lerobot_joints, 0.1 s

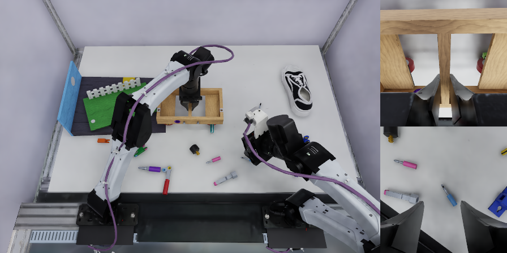R joints 33 46 37 -36 -4 -4, 193 -171 135, 56 44 -71, 62 -79 0, 55. L joints -36 135 127 -71 -7 -35, 385 35 87, 22 0 -97, 0 -100 0, 12. Camera -181 12 955, 48 2 -88, 1 -100 -2
{"right_j1.pos": 33.1, "right_j2.pos": 46.0, "right_j3.pos": 37.0, "right_j4.pos": -36.2, "right_j5.pos": -3.5, "right_j6.pos": -3.7, "right_grip.pos": 63, "left_j1.pos": -36.1, "left_j2.pos": 135.0, "left_j3.pos": 126.8, "left_j4.pos": -70.7, "left_j5.pos": -7.1, "left_j6.pos": -34.9, "left_grip.pos": 14}

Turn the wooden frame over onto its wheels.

{"right_j1.pos": 33.1, "right_j2.pos": 46.0, "right_j3.pos": 37.0, "right_j4.pos": -36.3, "right_j5.pos": -3.5, "right_j6.pos": -3.7, "right_grip.pos": 64, "left_j1.pos": -36.0, "left_j2.pos": 135.1, "left_j3.pos": 126.6, "left_j4.pos": -70.8, "left_j5.pos": -6.7, "left_j6.pos": -34.7, "left_grip.pos": 0}
